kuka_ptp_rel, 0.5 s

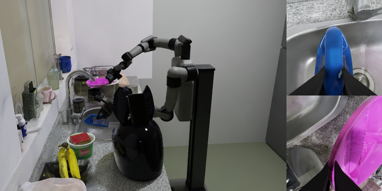R joints -81 51 -75 -111 33 75 -19, 524 -226 201, 43 -27 -86, 78 -37 51, 5. L joints 1 -3 -10 -126 -15 80 -13, 598 116 83, 72 -13 -69, -18 -98 0, 19. Torso joints 652. Base. Camera 482 1761 821, -10 -93 -34, -99 10 0

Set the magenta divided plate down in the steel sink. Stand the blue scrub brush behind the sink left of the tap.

R: PTP_REL {A1 5.66, A2 -6.24, A3 1.48, A4 -0.91, A5 2.09, A6 2.40, A7 7.28}
R: GRIP(0.0)
L: PTP_REL {A1 -3.87, A2 -0.27, A3 4.50, A4 3.81, A5 0.23, A6 0.14, A7 -1.27}
L: GRIP(0.0)
